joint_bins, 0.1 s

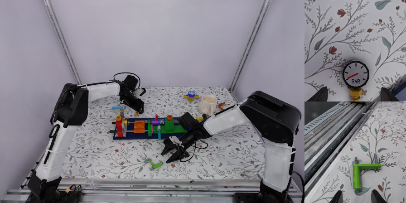R joints 44 112 52 -3 -58 -59, 167 -41 46, -40 78 -48, 89 46 0, 36. L joints -28 137 113 -39 4 8, 496 117 53, 37 -28 -89, -61 -79 0, 68. Camera -173 6 660, 77 2 -64, 1 -100 -2

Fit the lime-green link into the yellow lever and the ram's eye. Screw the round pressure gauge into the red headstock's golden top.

128 128 128 128 128 128 104 128 130 129 129 128 128 194
